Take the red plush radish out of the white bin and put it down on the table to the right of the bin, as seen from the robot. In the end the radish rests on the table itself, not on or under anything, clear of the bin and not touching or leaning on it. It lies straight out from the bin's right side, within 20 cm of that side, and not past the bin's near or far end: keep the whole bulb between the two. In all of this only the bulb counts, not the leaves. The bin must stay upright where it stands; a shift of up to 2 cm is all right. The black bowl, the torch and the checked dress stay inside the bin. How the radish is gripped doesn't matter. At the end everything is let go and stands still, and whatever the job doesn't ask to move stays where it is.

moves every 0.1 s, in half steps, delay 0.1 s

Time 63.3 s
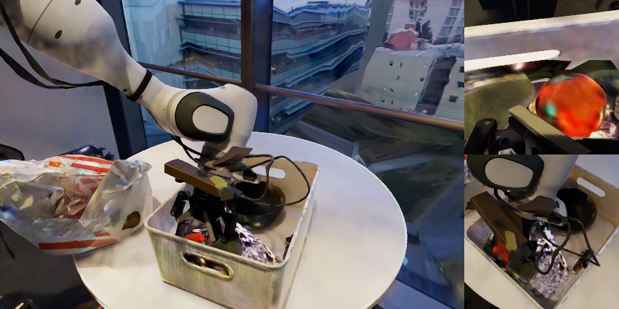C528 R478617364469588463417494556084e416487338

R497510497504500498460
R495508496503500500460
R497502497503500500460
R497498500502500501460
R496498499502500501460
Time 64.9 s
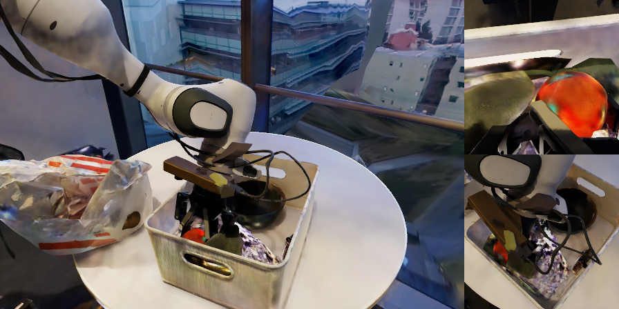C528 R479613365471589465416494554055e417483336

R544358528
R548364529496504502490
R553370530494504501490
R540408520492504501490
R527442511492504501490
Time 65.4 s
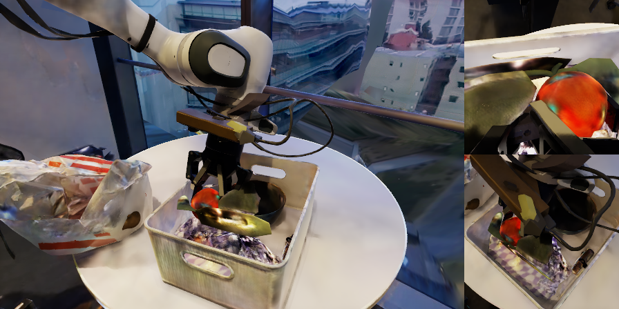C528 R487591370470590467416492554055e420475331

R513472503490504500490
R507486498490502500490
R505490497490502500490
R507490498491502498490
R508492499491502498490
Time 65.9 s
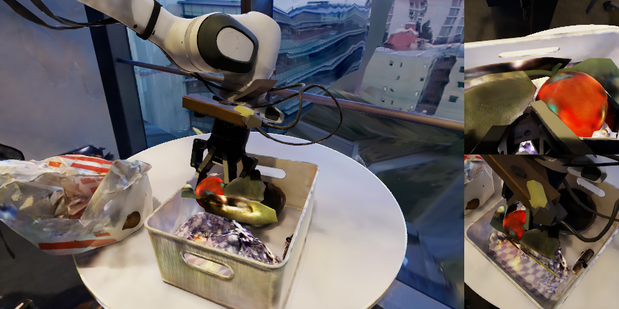C528 R489586371469589467417492555055e422474331

R510496500494502498490
R508498499
R506502499
hold
hold
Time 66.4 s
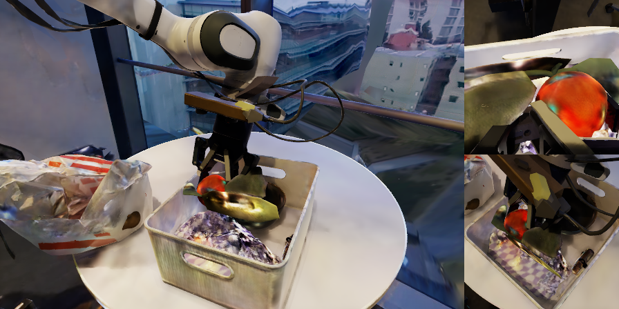C528 R490586371469588464417494556055e423475332

hold
hold
hold
hold
R496498502
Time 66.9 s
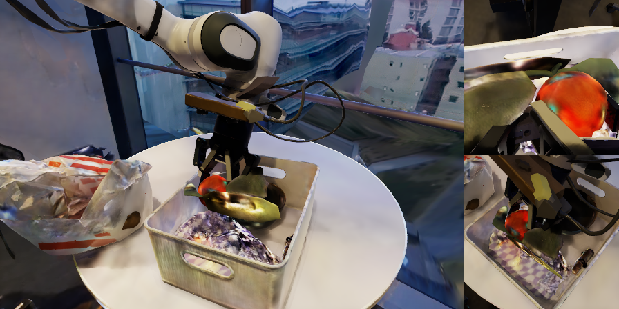C528 R490586371470588464417495556055e423475332

R496498502
R496498502
R527496501507500498490
R557494503512500494490
R570494503513500493490
R589498505518500494490
R596500509521500494490
R605502511522498492490
R578506512518498494490
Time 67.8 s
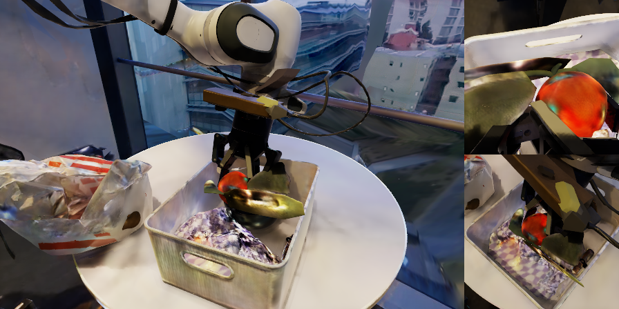C528 R502583370473591469418495557055e427475332

R580506513518498494490
R585508515519498492490
R600508517522498489490
R580510513516498493490
R584510511516498493490
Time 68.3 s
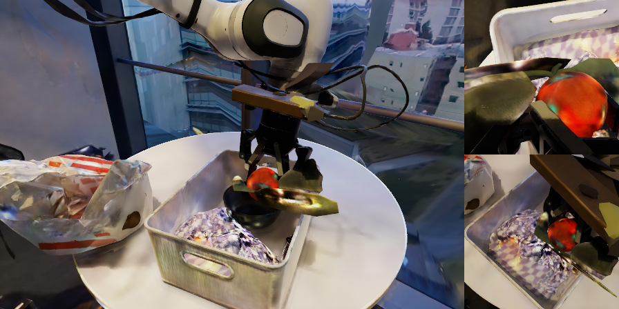C528 R516581370477595478418493557055e433475331

R590510514519496492490
R601510518522496489490
R581512514518496491490
R585510515518498491490
R590510516519498492490
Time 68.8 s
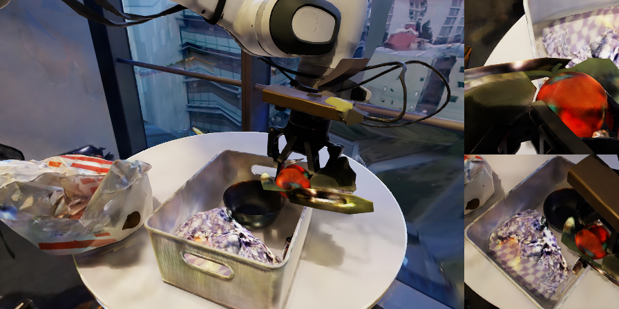C528 R530580370481597486419492557055e440477331

R603510519520498491490
R583512516516496493490
R587516514518496491490
R591520518519496490490
R603524519522496489490
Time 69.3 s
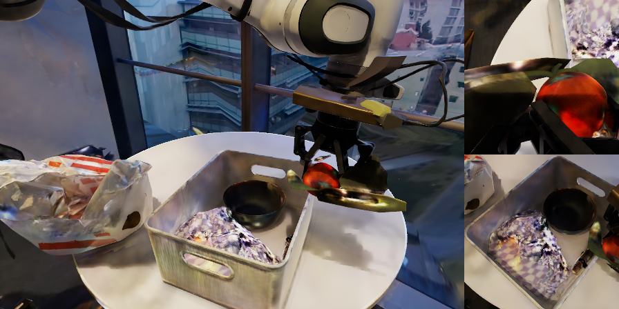C528 R544579371485599494419491557055e448480330

R604542518519498490490
R604560515518498491490
R598572515515498491490
R579590518511496493490
R560602518508496494490
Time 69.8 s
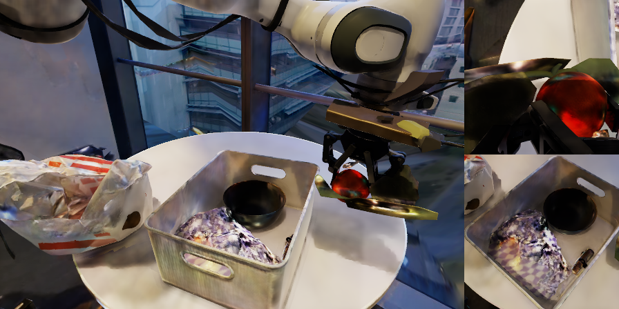C528 R559585371489599503419489558055e458486330

R546610519507494495490
R536614519507494495490
R529614518505496497490
R526614516505496497490
R523582513505496497490
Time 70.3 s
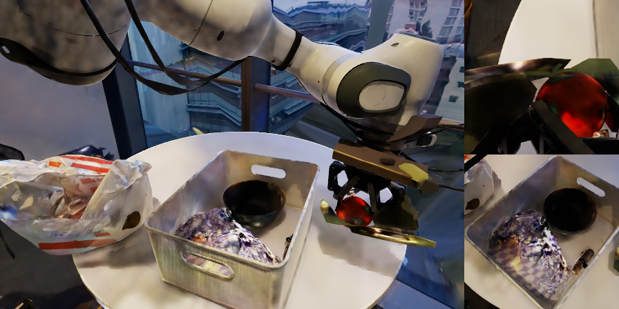C528 R563603373489599503418489557055e464497331

R521582512507498495490
R521582512507498495490
R520584514508498496490
R520572511507498495490
R521566509507498495490
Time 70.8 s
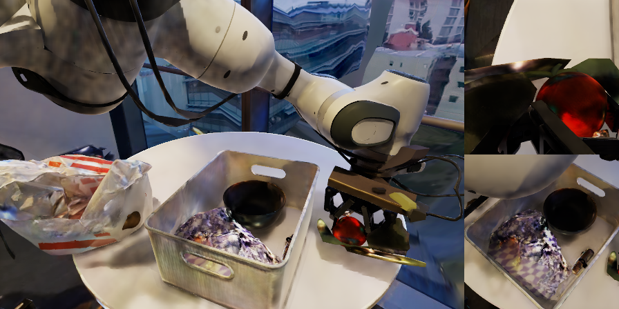C528 R563617374489599503418490556055e467506332

R519558508507498495490
R518552510508498496490
R518548510507500498490
R519538508507500498490
R519534508507500498490
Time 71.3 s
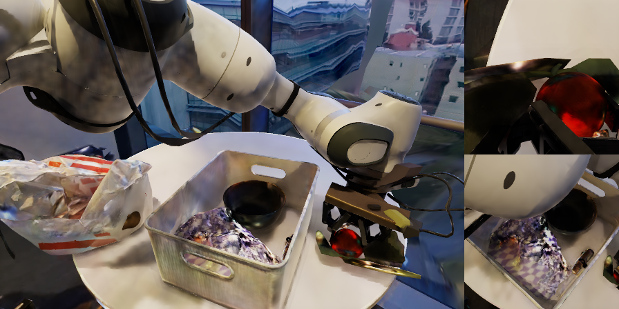C528 R564625374490599502418490556055e468511332

R518532507508500496490
R515532507508500496490
R515530507508502496490
R513528506507500498490
R516526505507500498490
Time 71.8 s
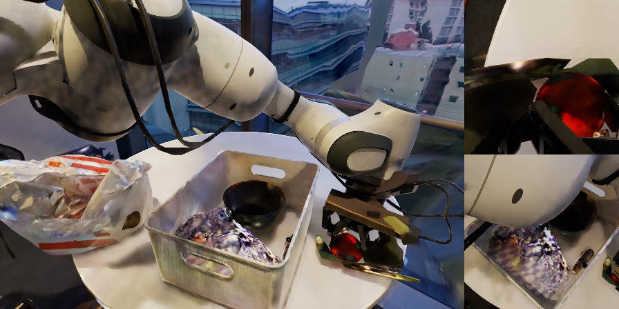C528 R564629374490599502417490556055e469514332

R516522505507500498490
R515520504507502498490
R515518504507502498529
R513516506507502498529
R513514506507502498529
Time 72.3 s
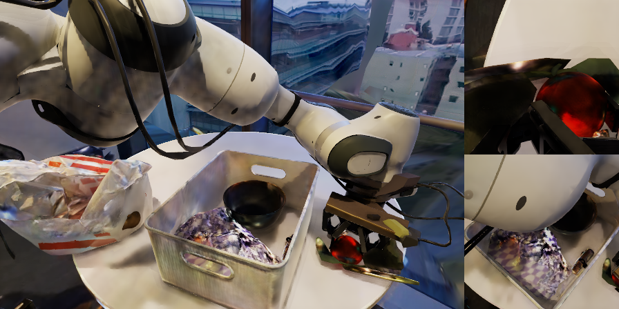C528 R564630374490599502417490555059e470516331

R513514506507502498522
R512512502507502498514
R507510501504500498505
R504506501
hold
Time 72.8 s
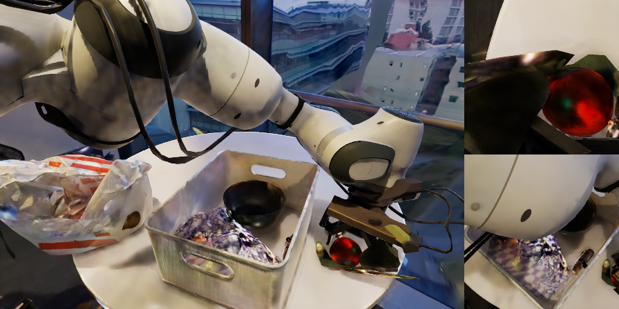C528 R566632375491599505418489556084e471516330

hold
hold
hold
hold
hold
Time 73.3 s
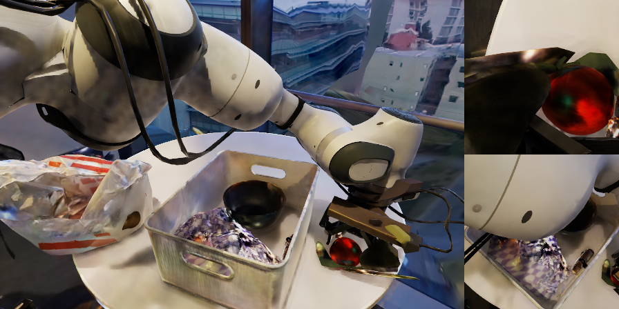C528 R566632375491599506417489555084e471516330

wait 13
R501472496
R504444495
R505408494
R501382493
R495366491
R490362487499500507500
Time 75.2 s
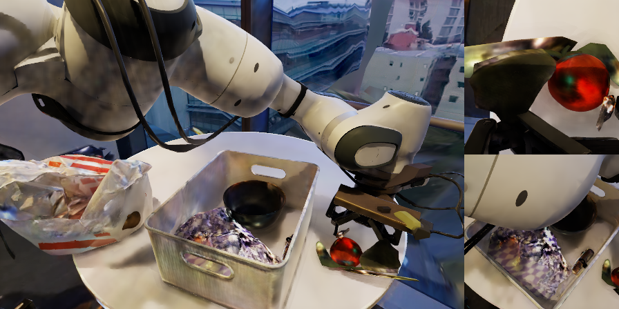C528 R570622375494600506417491556084e470512331

R484400485498500506500
R481440485498498506500
R479474485495498506500
R479494485493498505500
R480498486493498505500
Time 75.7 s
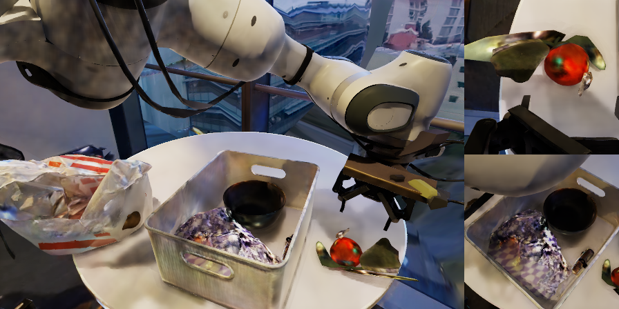C528 R570608375493599508418490556084e469503330

R483494489495498503500
R488492493
R493490497
R496490499
R497492500
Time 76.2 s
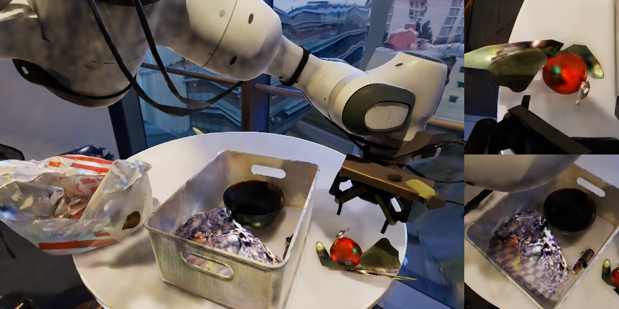C528 R568608374492600505417490555084e468502330

hold
hold
hold
R500504503
R502504501
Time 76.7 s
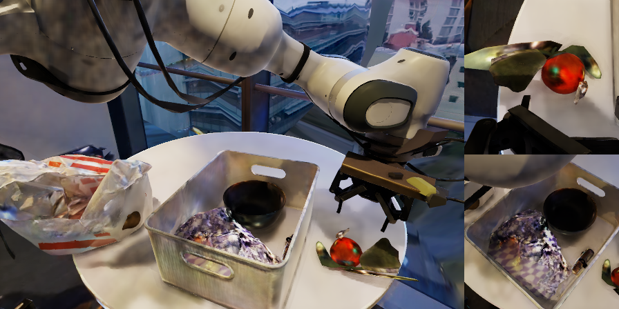C528 R568607374491599505417489555084e468501330

hold
R504502501
R504502501
R504502501
R504502501
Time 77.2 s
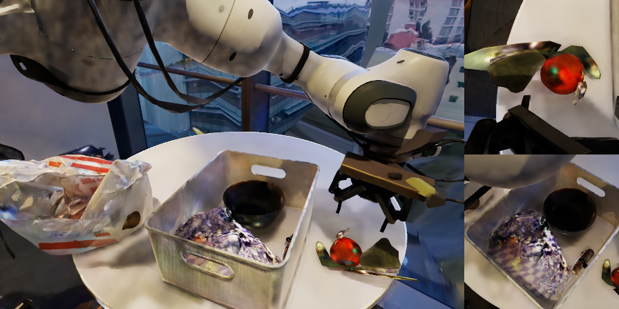C528 R568607374491599506417489555084e468501330

R504502501
R504502501
R504502501
R504502501
R504502501
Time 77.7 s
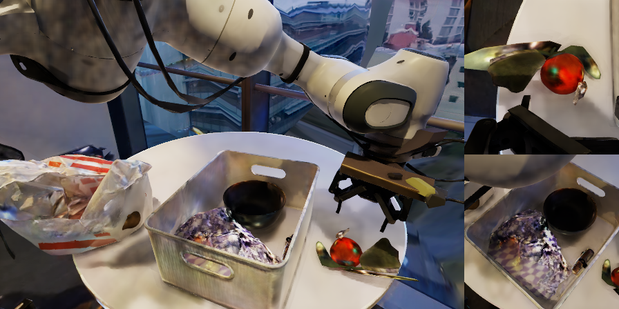C528 R568607374491599506417489555084e468501330

R504502501
R504502501
R504502501
R503502503
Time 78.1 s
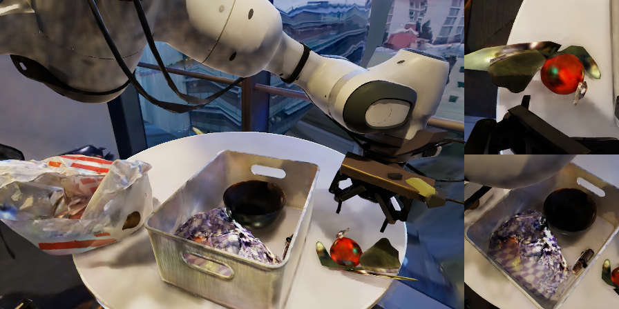C528 R568607374491599506417489555084e468501330

done
